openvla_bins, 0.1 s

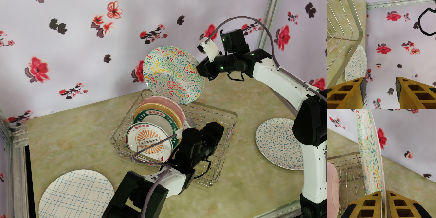R 127 -148 1085, -63 0 77, 61 -60 51, 4. L 178 73 965, 64 -44 63, 16 -72 -67, 37. Camera 964, 0 -68 -73

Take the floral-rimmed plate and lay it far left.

127 116 109 130 118 136 0 122 127 128 129 127 126 105
